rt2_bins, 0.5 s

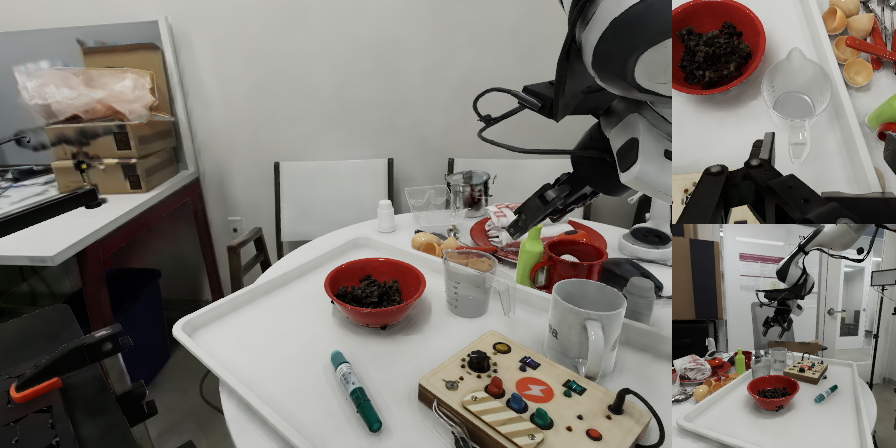R 689 -125 175, 11 63 -77, 99 -16 2, 74. Camera 167 -362 412, 58 72 -38, 76 -65 -7

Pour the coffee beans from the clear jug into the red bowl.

0 128 128 131 128 128 127 1
